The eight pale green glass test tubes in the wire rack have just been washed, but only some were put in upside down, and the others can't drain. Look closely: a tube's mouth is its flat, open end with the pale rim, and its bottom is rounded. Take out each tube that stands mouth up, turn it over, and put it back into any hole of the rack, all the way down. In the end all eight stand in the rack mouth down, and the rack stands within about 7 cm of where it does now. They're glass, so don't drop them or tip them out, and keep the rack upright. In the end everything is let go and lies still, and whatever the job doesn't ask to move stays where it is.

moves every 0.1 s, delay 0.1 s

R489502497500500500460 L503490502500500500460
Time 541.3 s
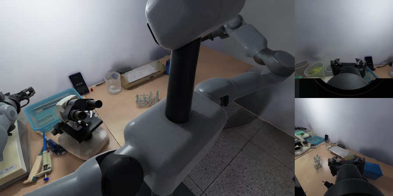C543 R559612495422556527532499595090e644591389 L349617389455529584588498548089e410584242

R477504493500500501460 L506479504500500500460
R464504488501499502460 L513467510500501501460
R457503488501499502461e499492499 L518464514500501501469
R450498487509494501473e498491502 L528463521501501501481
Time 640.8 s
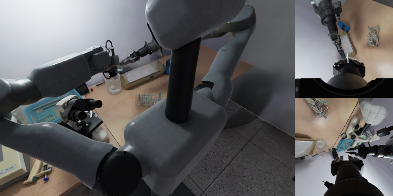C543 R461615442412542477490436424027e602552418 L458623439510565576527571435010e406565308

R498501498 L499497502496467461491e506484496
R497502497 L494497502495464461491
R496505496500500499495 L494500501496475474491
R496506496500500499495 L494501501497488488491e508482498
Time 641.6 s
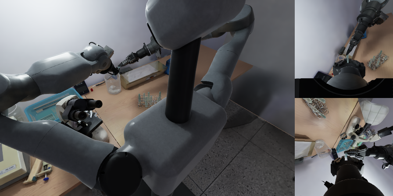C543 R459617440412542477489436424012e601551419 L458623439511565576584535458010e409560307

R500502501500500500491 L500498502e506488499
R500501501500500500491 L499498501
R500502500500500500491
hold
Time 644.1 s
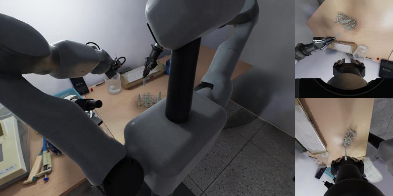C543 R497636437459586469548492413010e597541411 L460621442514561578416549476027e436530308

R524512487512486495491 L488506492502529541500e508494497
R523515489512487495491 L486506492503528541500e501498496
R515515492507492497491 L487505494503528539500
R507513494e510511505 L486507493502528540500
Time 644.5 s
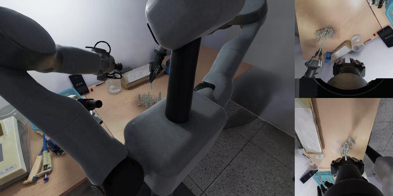C543 R507642433470593477564502423010e601540407 L462621442515562577404492526027e440528308

R503507498e509512507 L482504495501514525500e509494498
R499501497 L478502496499499508500e498499495
R499498499 L480501497498495502500
R499498500 L482502497498495503500
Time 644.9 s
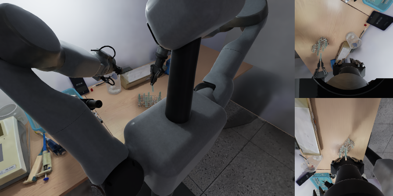C543 R508646432471593477565502424010e603542408 L462622441516563576417467545027e442527309

R499498500 L482502497498495503500
R499498500 L482503496497495503500
L488502497498497502500
L493500499
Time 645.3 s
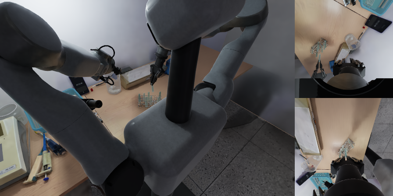C543 R508645432471593477565502424010e603542408 L459623440513564576416466543027e443526309

L496500499
L498500500
hold
hold
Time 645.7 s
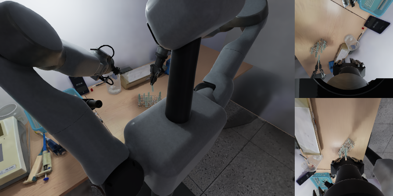C543 R508645432471593477565502424010e604543408 L458622440512565576416466542027e443526309

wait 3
R502505500498500502491
R504510501496500504491
R504517502497501502491
R503519502e508518512
R502514500e508517511
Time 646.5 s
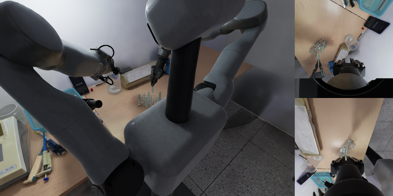C543 R509649433468591475565502424010e606546410 L458623440511565575416465542027e443526309

R499510498
R501511499
R501509500
R501508499e505512506
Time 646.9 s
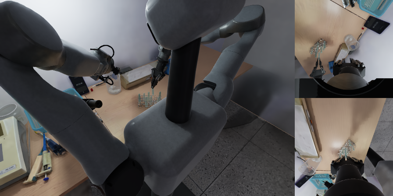C543 R509653433468591475565502424010e608551413 L458623440511565575416465542027e443526309

R501508499e506514507
R498506496
R498505496
R498504497
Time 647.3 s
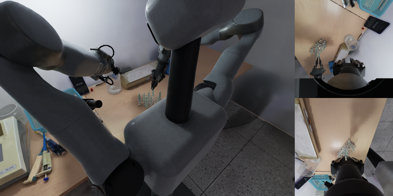C543 R509655433468591475565501424010e609554415 L458623440511565575416466542027e443526309

R498504496
R499505497499500501491e506513505
R500506499497500502491e509518507
R500504498497500502491
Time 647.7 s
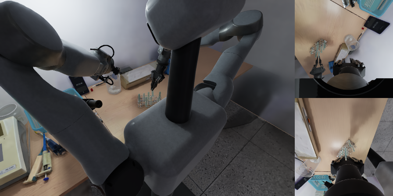C543 R509656432467591474565501424010e610556416 L458623440511565575416466542027e443526309

R500503500
hold
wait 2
R501505500498500502491
R502508501496500503491
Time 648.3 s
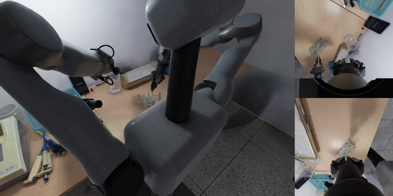C543 R508657432466590472565501424010e611559417 L458623440511565575416466542027e443526309

R502511502496500503491
R502512502497500502491
R502512501497501502491e508521506
R502511501497501502491e509522505
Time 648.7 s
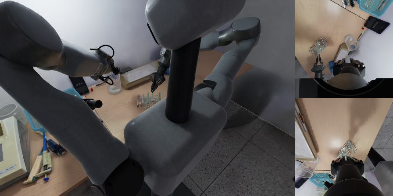C543 R509661433463587468565500424010e613564419 L458623440511565575416466542027e443526309

R500509499497500502491
R500505500
R500505500
R500506501e505512502
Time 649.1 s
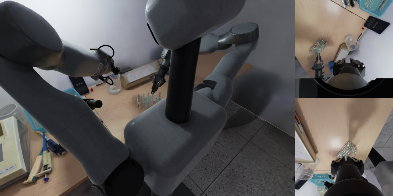C543 R509664433461585466565499424010e615569420 L458623440511565575416466542027e443526309

R501508501499500501491e506515503
R500506499
R501504500
R500502500
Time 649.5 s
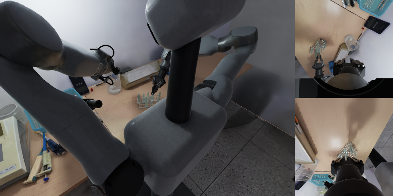C543 R509666433460585465565499424010e616573421 L458623440511565575416466542027e443526309

hold
hold
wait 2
R500500500500500500514
R500500500500500500513
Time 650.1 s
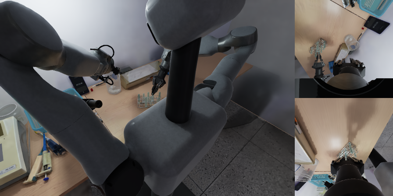C543 R510667433460585465565499424010e616573421 L458623440511565575416466542027e443526309

R500491500500500500511
R500483500
R500475501e506499495
R500472502e505497494
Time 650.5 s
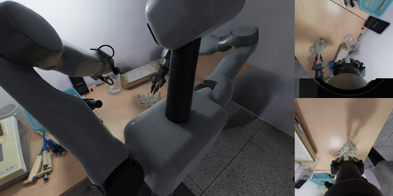C543 R510662432460585464565498424022e617572420 L458623440511565575416466542027e443526309

R498471502501500501519
R500473501501500501519
R500475501501500500513
R500476502e498484494
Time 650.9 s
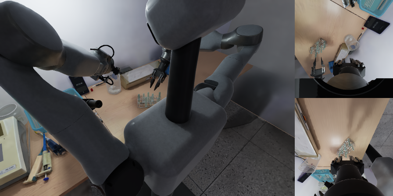C543 R510652433460585465565499424038e618570418 L458623440511565575416466542027e443526309

R500480501
R501484502
R501491501
R500496501
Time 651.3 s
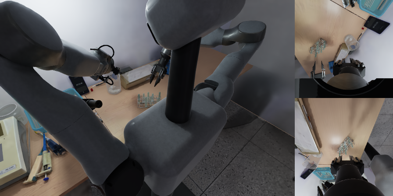C543 R509645433460585465565499424040e617566417 L458623440511565575416466542027e443526309

hold
hold
hold
hold
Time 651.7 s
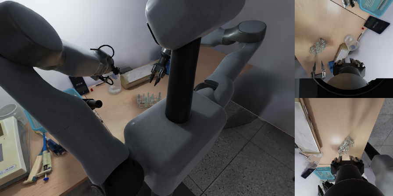C543 R509644433460585465565499424040e617566416 L458623440511565575416466542027e443526309

hold
hold
hold
hold
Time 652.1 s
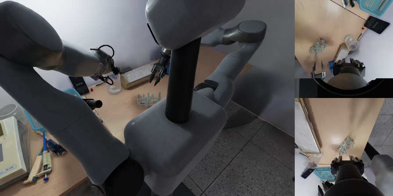C543 R509644433460585465565499424040e617566416 L458623440511565575416466542027e443526309

hold
hold
hold
hold
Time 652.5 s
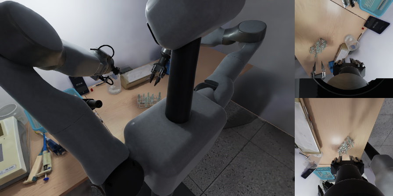C543 R509644433460585465565499424040e617566416 L458623440511565575416466542027e443526309

done
